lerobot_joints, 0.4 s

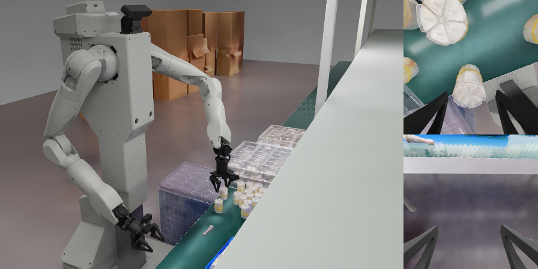R joints 31 -5 0 82 -5 16 -2, 347 -262 -53, 92 -3 -39, -3 -100 1, 90. L joints 54 42 -97 -89 109 47 -41, 485 145 56, 3 -2 -100, -43 -90 1, 67. Torso joints -182. Base. Camera 1109 -1408 955, -40 85 -34, 90 43 0
{"right_j1.pos": 30.9, "right_j2.pos": -4.9, "right_j3.pos": 0.4, "right_j4.pos": 82.0, "right_j5.pos": -5.4, "right_j6.pos": 15.7, "right_j7.pos": -1.6, "right_grip.pos": 99, "left_j1.pos": 54.1, "left_j2.pos": 41.8, "left_j3.pos": -96.7, "left_j4.pos": -89.2, "left_j5.pos": 109.3, "left_j6.pos": 46.9, "left_j7.pos": -40.8, "left_grip.pos": 74, "t1.pos": -182.1, "forward.pos": 0.0, "left.pos": 0.0, "turn_left.pos": 0.0}

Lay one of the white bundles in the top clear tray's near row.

{"right_j1.pos": 30.9, "right_j2.pos": -4.9, "right_j3.pos": 0.4, "right_j4.pos": 82.0, "right_j5.pos": -5.4, "right_j6.pos": 15.7, "right_j7.pos": -1.6, "right_grip.pos": 99, "left_j1.pos": 54.0, "left_j2.pos": 41.1, "left_j3.pos": -96.5, "left_j4.pos": -87.7, "left_j5.pos": 107.8, "left_j6.pos": 46.4, "left_j7.pos": -39.4, "left_grip.pos": 74, "t1.pos": -182.1, "forward.pos": 0.0, "left.pos": 0.1, "turn_left.pos": 0.0}
